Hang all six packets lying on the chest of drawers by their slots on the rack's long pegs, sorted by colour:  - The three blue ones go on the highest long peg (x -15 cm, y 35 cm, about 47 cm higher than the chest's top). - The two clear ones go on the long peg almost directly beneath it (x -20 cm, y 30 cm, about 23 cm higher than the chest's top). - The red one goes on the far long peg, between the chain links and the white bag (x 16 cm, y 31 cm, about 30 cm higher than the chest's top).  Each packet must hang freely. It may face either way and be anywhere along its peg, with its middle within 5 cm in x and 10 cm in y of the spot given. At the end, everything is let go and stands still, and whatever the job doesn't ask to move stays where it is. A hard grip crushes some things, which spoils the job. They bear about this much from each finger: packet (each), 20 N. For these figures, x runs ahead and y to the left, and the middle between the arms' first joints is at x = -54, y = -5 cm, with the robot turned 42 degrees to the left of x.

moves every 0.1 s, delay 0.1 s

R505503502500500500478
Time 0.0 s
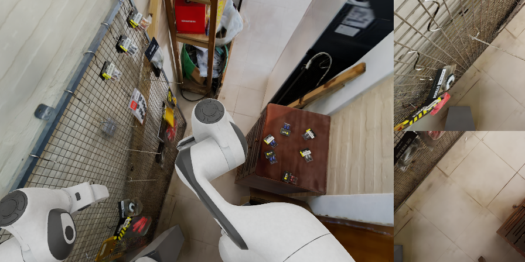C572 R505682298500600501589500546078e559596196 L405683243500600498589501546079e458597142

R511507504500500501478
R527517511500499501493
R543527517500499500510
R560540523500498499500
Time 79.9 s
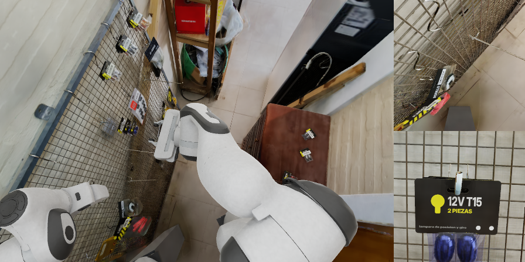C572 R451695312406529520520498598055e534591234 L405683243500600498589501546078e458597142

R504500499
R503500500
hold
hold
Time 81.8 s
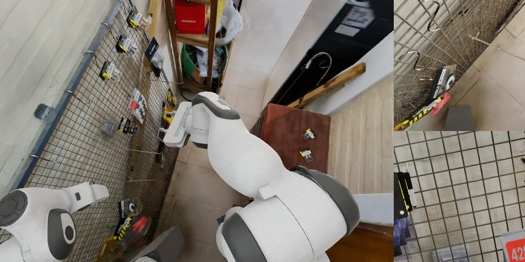C572 R463697327408532524532522592055e536592242 L405683243500600498589501546078e458597142

R555545575474518500500e507523566
R565552576472519499500e508527567
R575558575471521498500e510531568
R584565572470522498500e512536567
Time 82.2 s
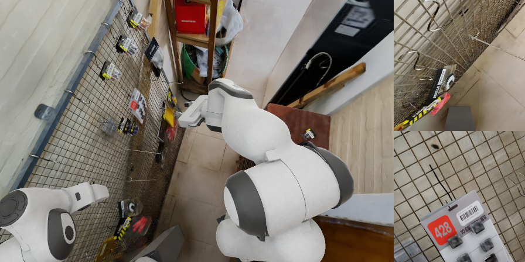C572 R484708348414539532549549572055e539598258 L405683243500600498589501546078e458597142

R594571568470524497500e514540566
R604576561469525496500e516544565
R574559544478517496500e510536549
R579561538478518495500e511538547
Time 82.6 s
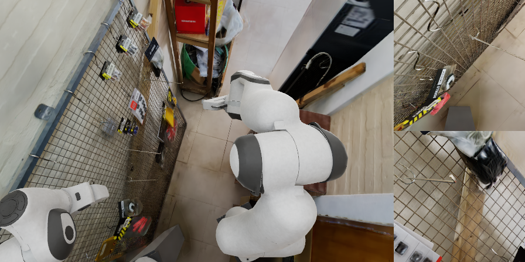C572 R511723363422550537562564545055e543605271 L405683243500600498589501546078e458597142

R590565533476520494500e512542545
R611572529472524492500e516547547
R586558522480518493500e513540538
R594561516480519492500e515544537
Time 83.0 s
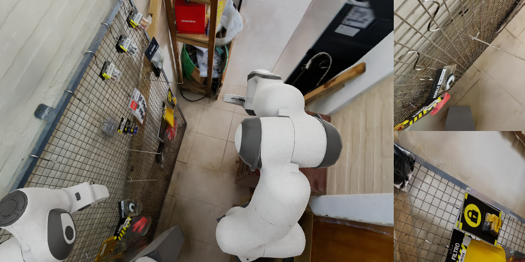C572 R543740370434564539572569510055e549615283 L405683243500600498589501546078e458597142

R602564509477521490500e516548536
R620568502474525488500e518553536
R591553503481518490500e513544529
R594553496481518489500e515547528
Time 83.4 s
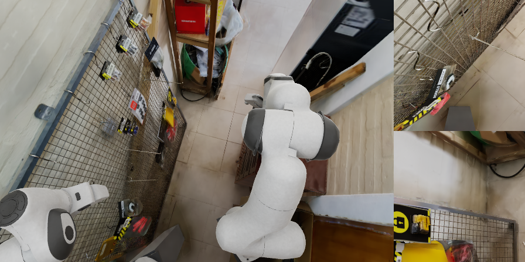C572 R574755369447577536575562478055e555625290 L405683243500600498589501546078e458597142

R598552490480520488500e515550526
R611553483477523485500e516554525
R618551476477523484500e519557523
R616548473478522483500e520559521
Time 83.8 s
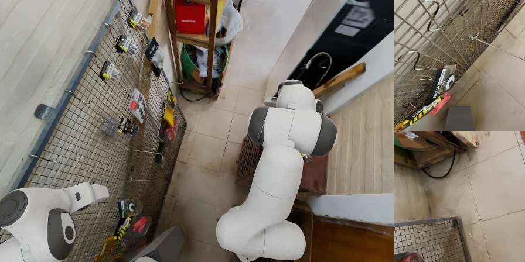C572 R599765363460587529573549452055e561634295 L405683243500600498589501546078e458597142

R608543472480520483500e518558518
R598537473481518482500e515556515
R587531476483516482500e512552512
R577525479484514483500e510548510
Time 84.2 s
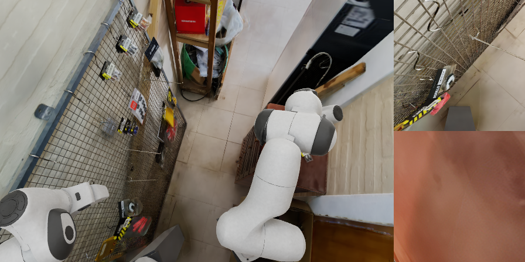C572 R635776349480597515562525426055e568647298 L405683243500600498589501546078e458597142

R567521483486512484500e508544508
R558517487489509485500e506540507
R548514492491506486500e504535505
R537511496493504488500e502530505
